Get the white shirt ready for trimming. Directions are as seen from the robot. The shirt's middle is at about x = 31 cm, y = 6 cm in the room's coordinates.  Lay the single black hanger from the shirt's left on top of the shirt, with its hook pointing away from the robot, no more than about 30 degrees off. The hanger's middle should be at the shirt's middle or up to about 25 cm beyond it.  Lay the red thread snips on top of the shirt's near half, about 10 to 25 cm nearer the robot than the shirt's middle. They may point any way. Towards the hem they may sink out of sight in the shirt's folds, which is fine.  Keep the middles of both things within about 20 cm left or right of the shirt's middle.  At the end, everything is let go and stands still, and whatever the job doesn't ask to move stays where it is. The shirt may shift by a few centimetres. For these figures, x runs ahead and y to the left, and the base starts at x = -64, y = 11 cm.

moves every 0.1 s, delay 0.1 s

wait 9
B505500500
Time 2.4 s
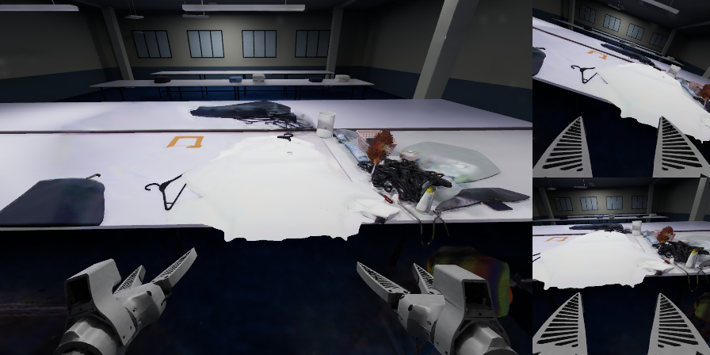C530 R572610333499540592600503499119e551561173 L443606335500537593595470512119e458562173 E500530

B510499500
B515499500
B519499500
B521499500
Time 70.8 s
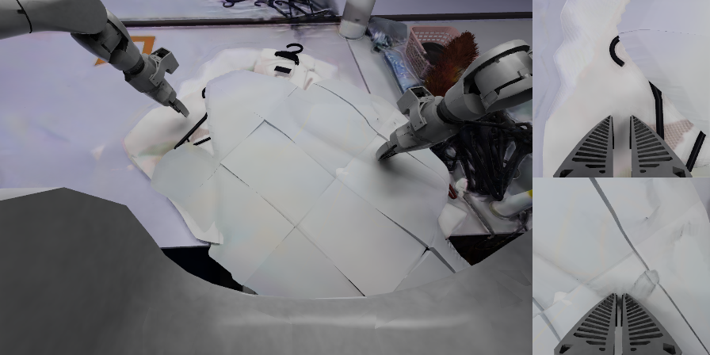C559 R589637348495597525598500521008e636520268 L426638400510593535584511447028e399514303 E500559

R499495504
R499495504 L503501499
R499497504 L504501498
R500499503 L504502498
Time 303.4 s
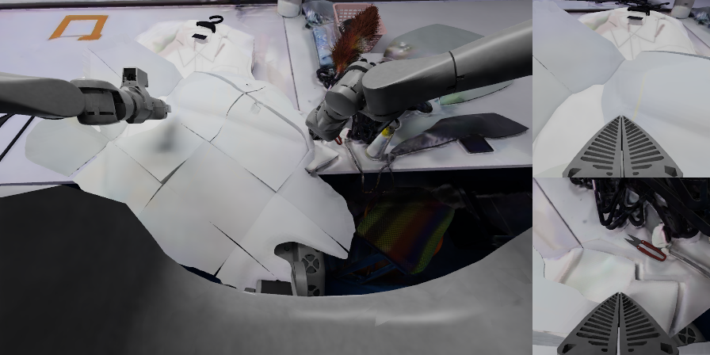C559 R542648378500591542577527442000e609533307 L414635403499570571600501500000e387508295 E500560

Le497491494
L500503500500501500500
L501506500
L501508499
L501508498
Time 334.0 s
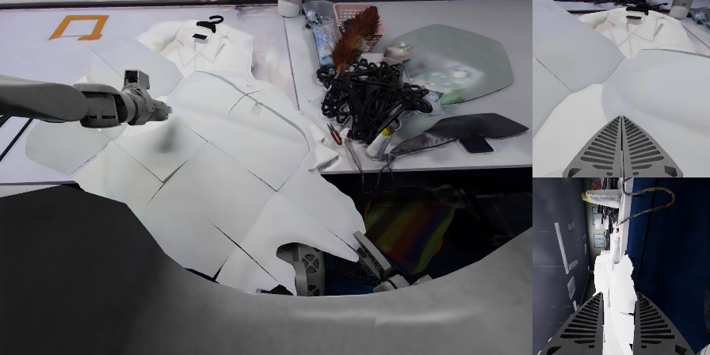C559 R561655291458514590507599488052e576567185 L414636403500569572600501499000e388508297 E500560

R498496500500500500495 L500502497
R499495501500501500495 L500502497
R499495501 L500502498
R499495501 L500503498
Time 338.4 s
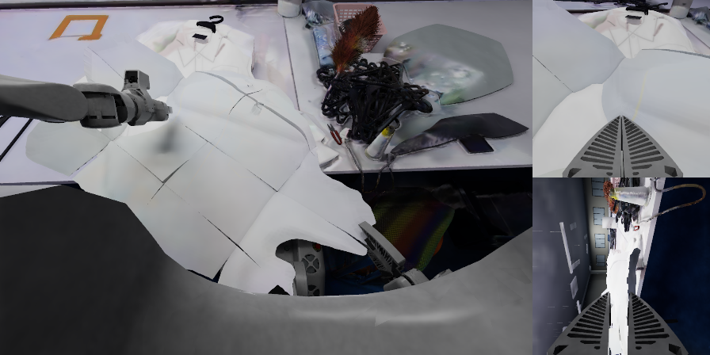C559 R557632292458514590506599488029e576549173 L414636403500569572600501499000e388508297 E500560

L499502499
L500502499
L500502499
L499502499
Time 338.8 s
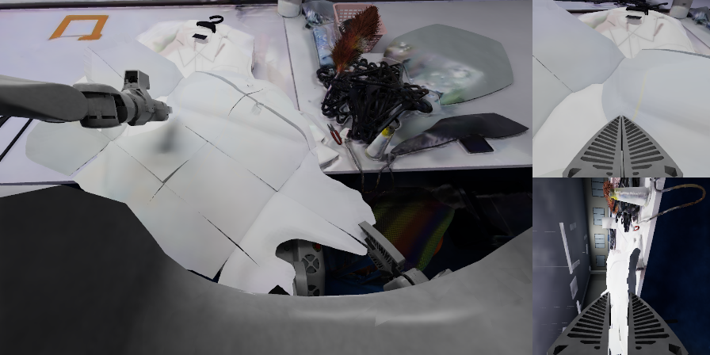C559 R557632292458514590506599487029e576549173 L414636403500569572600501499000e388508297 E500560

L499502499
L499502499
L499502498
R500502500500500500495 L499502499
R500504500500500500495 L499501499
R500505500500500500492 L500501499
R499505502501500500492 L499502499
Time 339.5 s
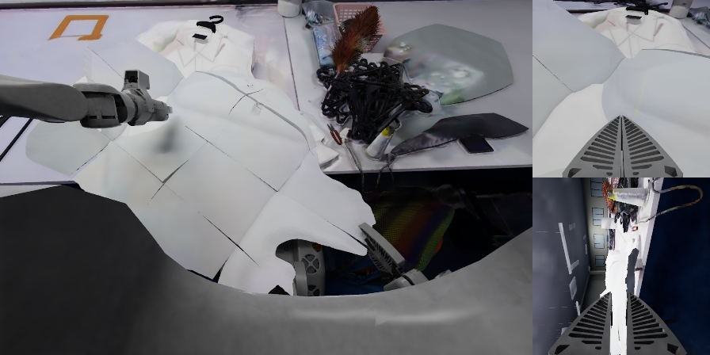C559 R557633291459515590506599487023e576549173 L414636403500570572600501499000e388508297 E500560

R498502503501500500492 L500502499
R498499505501500500493 L500502499
R498498506502500500494 L499502499
R498499506502500500495 L499502499
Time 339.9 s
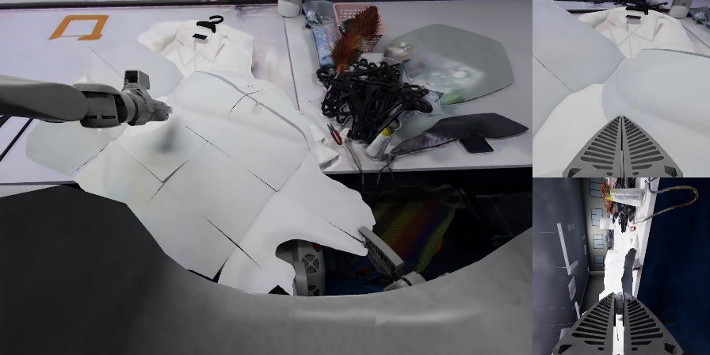C559 R557634290459515590506599486012e575549173 L414636403500570572600501499000e388508297 E500560

R498499505501499500495 L499501499
R498498505501499500495 L499501499
R498499504501500500506 L499501499
R499499504 L499502498
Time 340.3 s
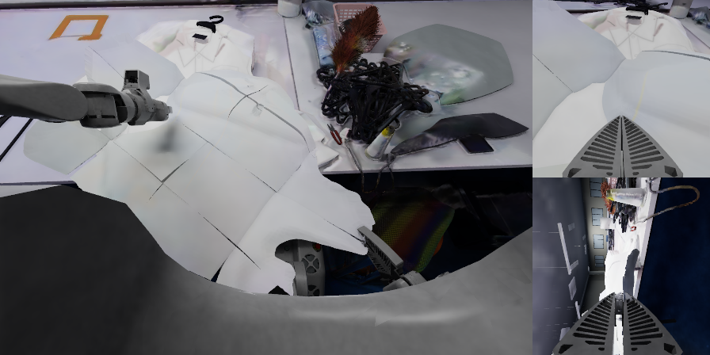C559 R557634291459515590506599487011e575550173 L414636403500569572600501499000e388508297 E500560

R499500502 L500502498
L500502498
L500502498
L500502498
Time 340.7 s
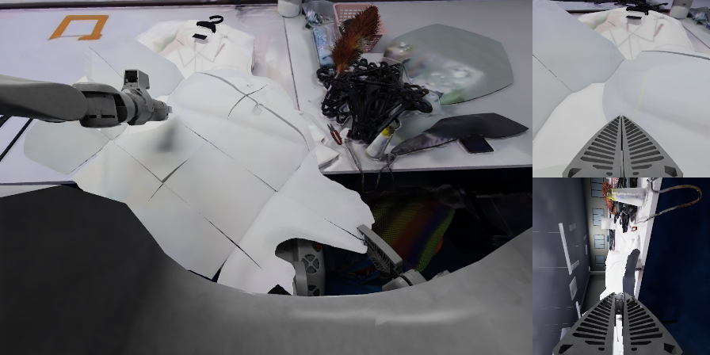C559 R557634292459514590506599487011e575550173 L414636403500569572600501499000e388508297 E500560

L500502498
L500502498
L500502498
R500499500 L500502498
L500502498
R500499502 L499502499
R500499504 L498502500
R500499507 L496502500
R501499509 L495501501
R501497511 L494501501
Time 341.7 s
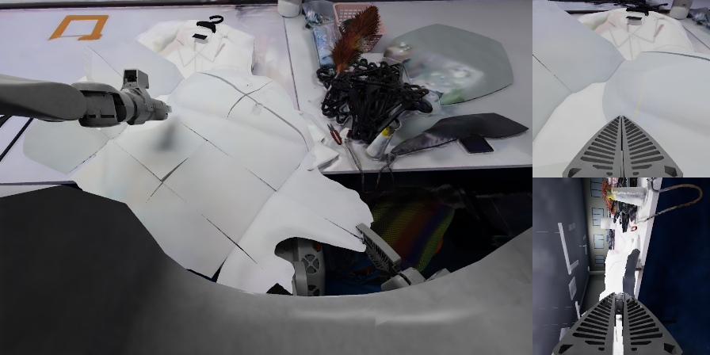C559 R557634293459515590507599487011e575551174 L413636404500569572600501499000e388508297 E500560

R501497512 L493502502
R501497515 L492502503
R501497517 L492501503
R501496519 L491501503
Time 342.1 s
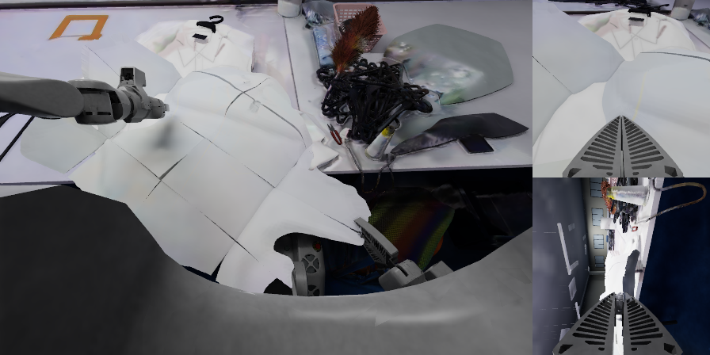C559 R556634297459515590506599486011e576552175 L411635405500569572600501499000e388508297 E500560

R501495520 L491501503
R500494522 L490501504
R500494523 L489501504
R500494523 L489501504
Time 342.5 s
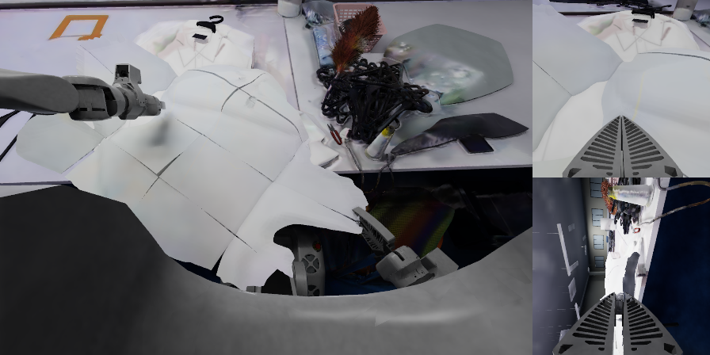C559 R557633304459515590506599486011e576555176 L407634408500569572600501499000e388507297 E500560

R499494523 L490501505
R499493523 L490501505
R499493524 L491502504
R499493523 L491502504
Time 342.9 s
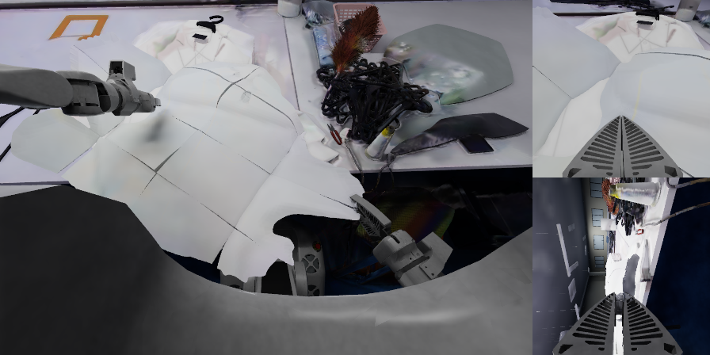C559 R556631313459515590506599486011e577559179 L403634410500569572600501499000e389507297 E500560

R499494521 L492502503
R499494519 L493503502
R499494517 L494503502
R499496511 L498503501
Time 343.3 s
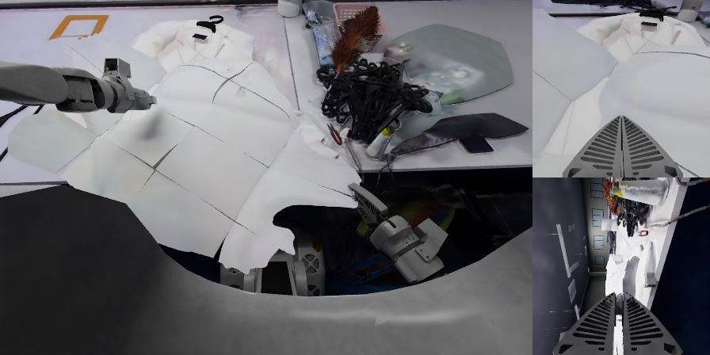C559 R556630320459515590506599487011e578562181 L399633413500569572600501499000e389507298 E500560

R499496509 L499503500
R500497509 L498503500
R499497508 L499503500
R499497507 L500503499
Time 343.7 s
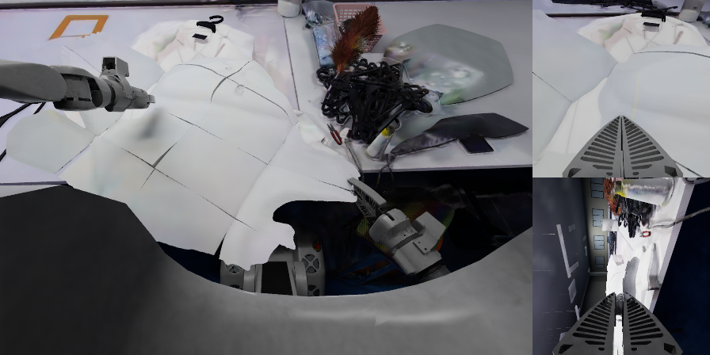C559 R556629323459515590506599487011e578564182 L398633414500569572600501499000e390507299 E500560

R499497506 L500503499
R499496506 L500503499
R499497504 L501503499
R499497504 L501503499
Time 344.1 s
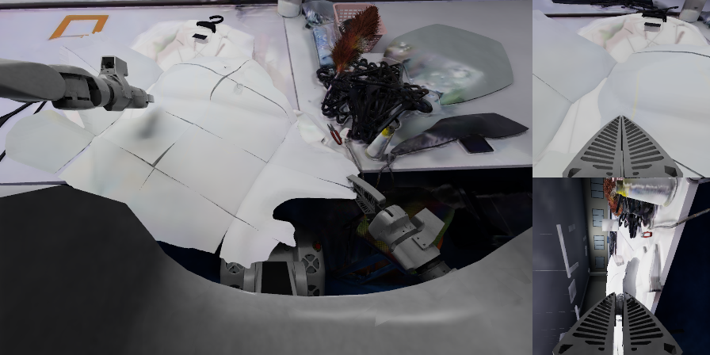C559 R556629325459515590506599487011e579565183 L397633414499569572600501499000e390507299 E500560

R500497505 L500503499
R499497505 L500503499
R499498504 L501503499
R500499502 L502503498
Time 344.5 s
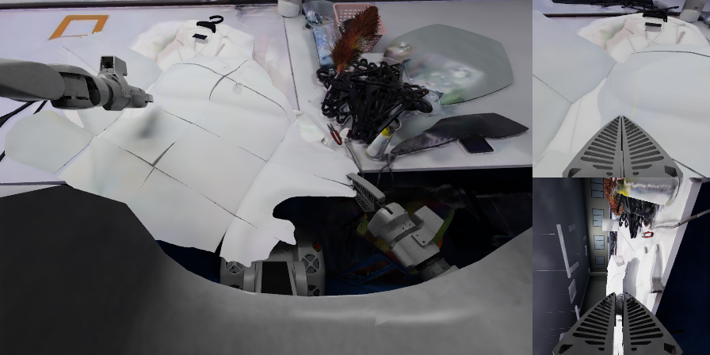C559 R556628326459515590507599487011e579565184 L396633414499569572600501499000e390507299 E500560

L502503498
R500501501 L502503498
R500500500 L500500500500500500500
R500500500
hold
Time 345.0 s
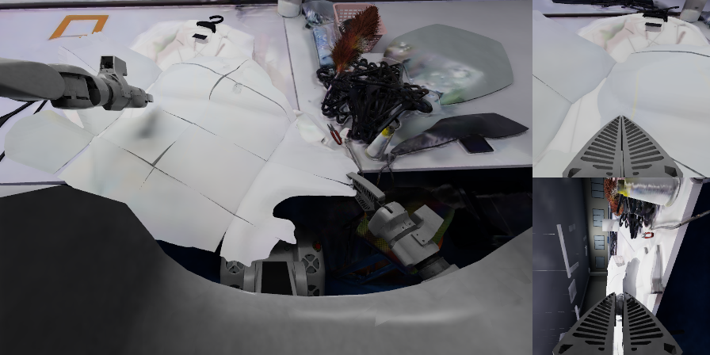C559 R556629327459515590507599487011e579566184 L396633414499569572600501499000e390507299 E500560

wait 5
R504500497 L505500497 B501505500
R508500495 L509500495 B503509500
R511500493 L512501494 B506513500
R512501492 L512500494 B508517500
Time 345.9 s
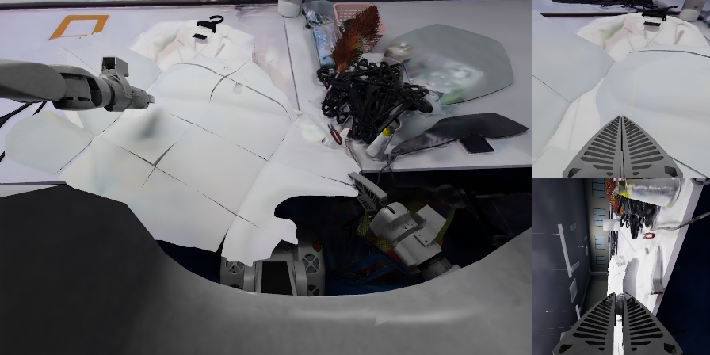C559 R557628327459514590507599488011e579565184 L398633413499570572600501499000e389507299 E500560

R513502489 L512500494 B510518500
R513504488 L511499495 B511519500
R512504487 L511499495 B511519500
R512504487 L511498495 B511519500
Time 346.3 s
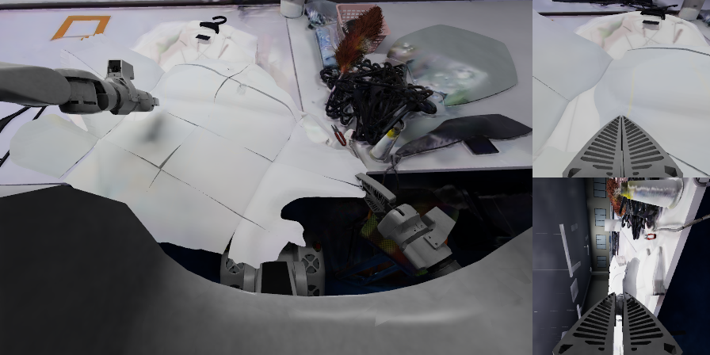C560 R560628324458513590507599489011e582565183 L400634407499570572600501501000e388507294 E500560

R512504487 L511499495 B511519500
R513504487 L511499496 B511519500
R513504487 L511499496 B512519500
R512504488 L511498495 B512519500
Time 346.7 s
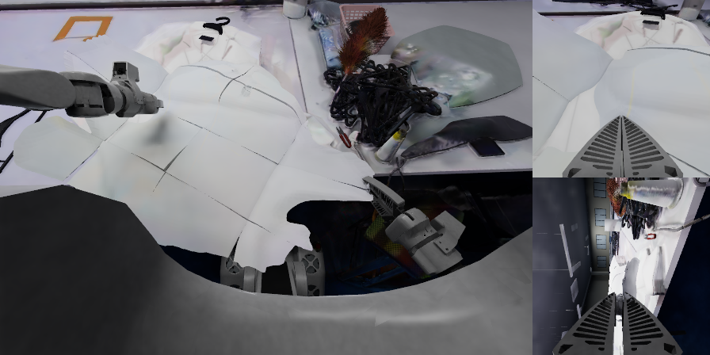C560 R565627325457513589507599489011e584563187 L404633407498570572600501501000e388506296 E500560

R512504488 L511498495 B512519500
R513504488 L511498496 B512519500
R513504487 L511499496e496504495 B512519500
R513503487 L511499495e496505495 B511519500
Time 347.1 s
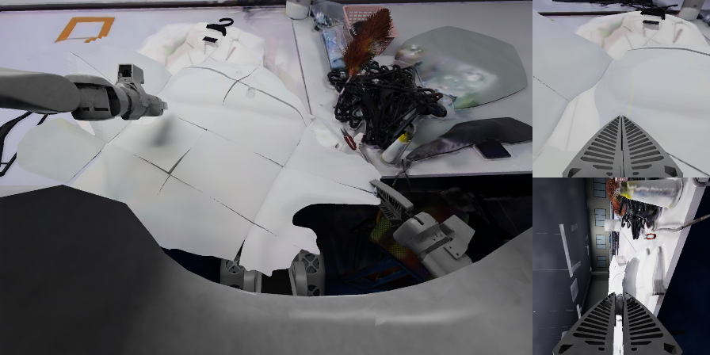C560 R570627320457513589507599489011e588561183 L410632402498569572600501501000e389506292 E500560

R513503488 L510502492 B511518500
R512503488 L511502493 B511518500
R512503488 L511500494 B511518500
R513503487 L511500494 B512519500
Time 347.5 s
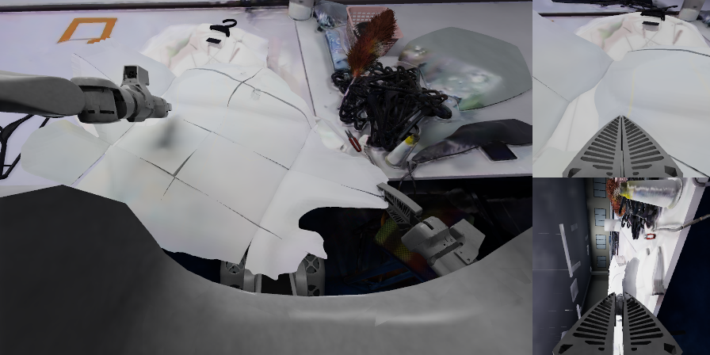C560 R572629314458513590507599489011e585563180 L412635399499570572600501500000e384510290 E500560

R513503487 L511500494 B512519500
R513503488 L511500495 B512519500
R513503488 L511500495 B512519500
R513503488 L511499495 B511519500
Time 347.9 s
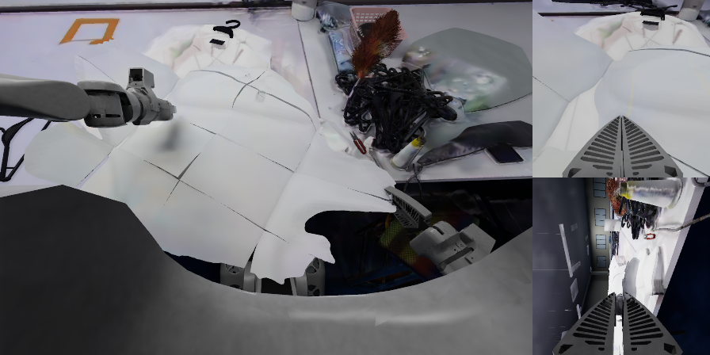C560 R581631315457513589507599489011e593563184 L420636398498570572600501501000e390511292 E500560

R513503488 L511499495 B511519500
R513502488 L511499495 B511519500
R513502488 L511500494 B512519500
R513502488 L512500494 B512519500
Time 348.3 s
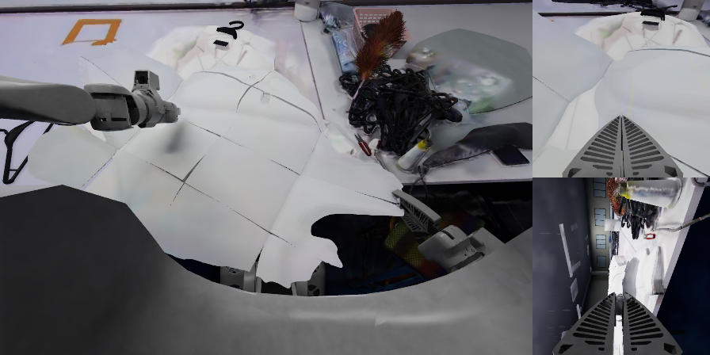C560 R582631307458513590507599489011e591562179 L422637391499570572600501500000e387512288 E500560

R513502488 L512500495 B512519500
R513502488 L512500495e499505499 B512519500
R513503488 L512499495e498505499 B511519500
R513503488 L510502492 B511519500
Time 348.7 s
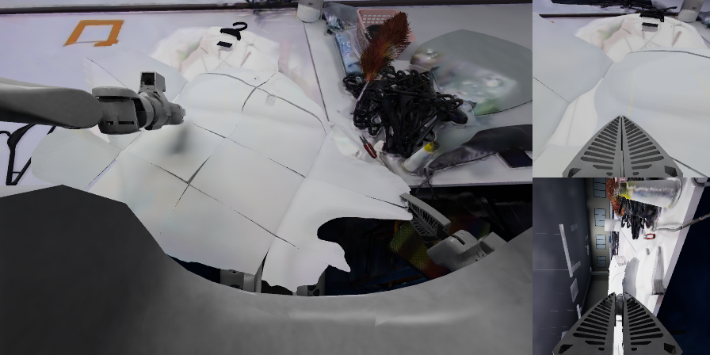C560 R585629310457513589507599489011e592559185 L425634393498569572600501501000e386510292 E500560

R513502488 L510501493 B511519500
R513502488 L511499495 B512519500
R513503488 L512499495 B512519500
R509503490 L508499498 B509514500
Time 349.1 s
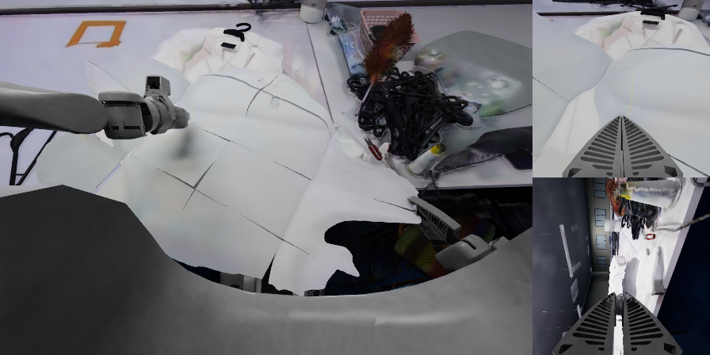C559 R593626307457513590506599489011e597556184 L432632389498570572600502501000e389509292 E500560

R504503493 L504499500 B507510500
R501502494 L501499501 B504506500
R501502494 L501499501
R502502494 L501498502
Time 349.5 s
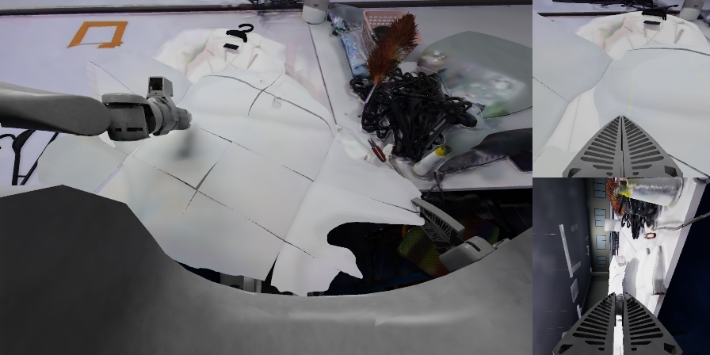C560 R593629306458513590506599489011e596558184 L433635390499570572600502500000e389512293 E500560

R501501494 L501498502
R501501496 L500499502
R500501500 L499500502
R500501504 L498501503
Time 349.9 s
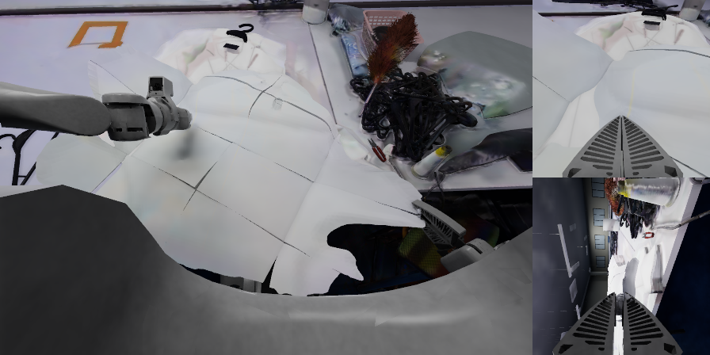C560 R594629303458514590506599488011e596558181 L433635388499570572600501500000e389512292 E500560

R500501506500501500500 L496501503e504495506
R500500509 L495501504e504494506
R499499513 L495498506
R499499516501502500500 L494499506
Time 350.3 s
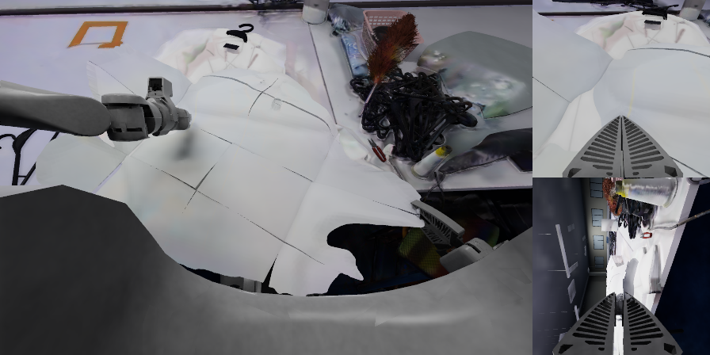C560 R594631303458515590507599486011e596558182 L432635388499569572600501500000e390511293 E500560

R498497520 L492502504
R499497521 L491503504
R498497524501502500500 L490503504
R498497526 L490503504
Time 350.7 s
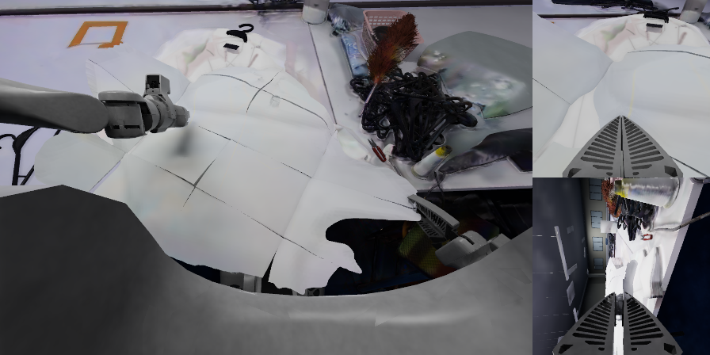C560 R593631308460516590507599485011e596560182 L430635391499569573600501500000e390510293 E500560

R497495527502502500500 L490503504
R497494528502503500500 L490502504
R496493529502503501500 L490502505
R495493529 L490502505
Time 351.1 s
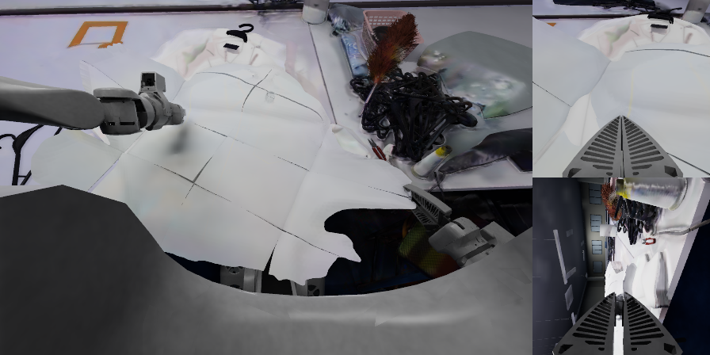C560 R593631316463517591507599485011e595562184 L427635393499569573600501500000e390510292 E500560

R496494529501502500500 L490502505
R496494529 L490502505e502496503
R496494528502502501500 L491502505e503496504
R497495527502502501500 L492500507
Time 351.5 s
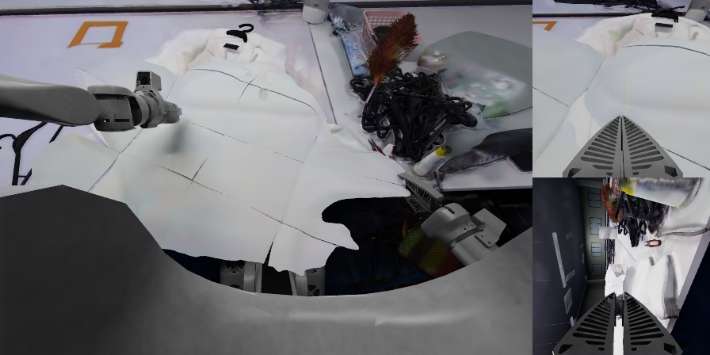C560 R592631324465517592506599484011e594566186 L423635395499569572600501500000e390509292 E500560

R498495526502502500500 L493500506
R499495523 L493502504
R499496517 L495503502
R499497516501502501500 L496503502
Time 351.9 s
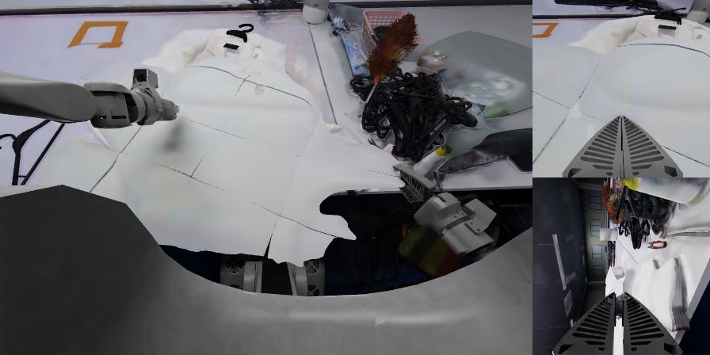C560 R590630331466516593506599485011e594569189 L420635397499569573600501501000e390509293 E500560

R500498516 L497504501
R500497514 L497504501
R500497513 L498504500
R500499512 L498503500
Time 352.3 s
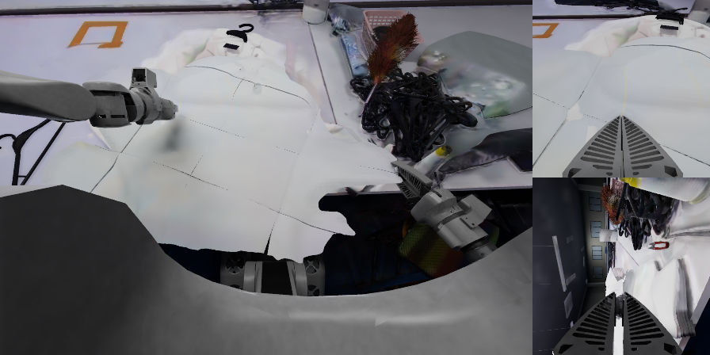C560 R590631334467517593505599484011e593570190 L419635398498569573600502501000e390509293 E500560

R500499512501502500500 L498503500
R500499512 L498503500
R499497512 L498503499
R499498511 L499504499
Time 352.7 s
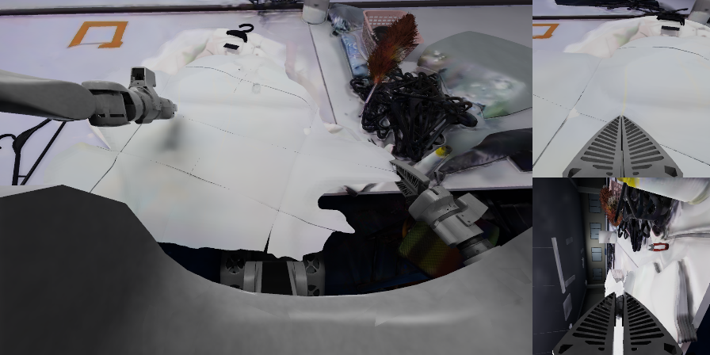C560 R590632336468517593505599484011e593572191 L419635399498569573600501501000e390509293 E500560

R499498508 L500504498
R499499507 L500504497
R499500506 L500504497
R499500506 L500504497
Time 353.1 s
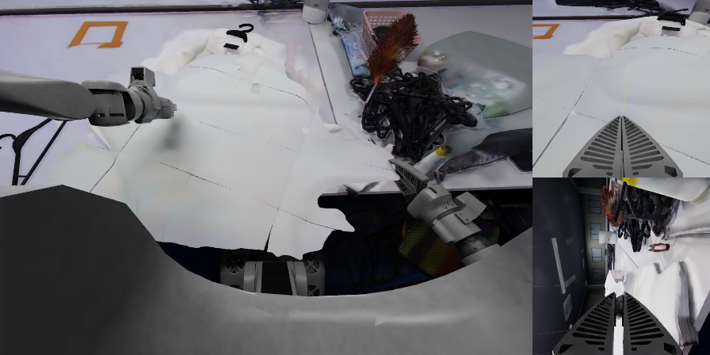C560 R590632337469517593505599484011e593572192 L418635399498568573600502501000e390509294 E500560

R500500500500500500500 L500500500500500500500
R500500500
hold
hold
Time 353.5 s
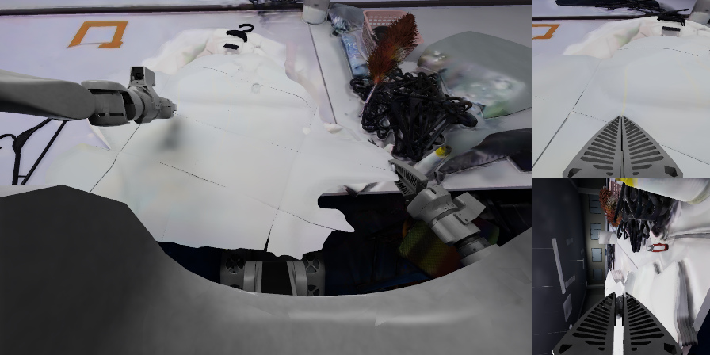C560 R590633337469517594505599484011e593573192 L418635399498568573600502501000e390509293 E500560

hold
hold
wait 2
R503500497 L504501496 B505505500
R507500494 L508501493 B509509500
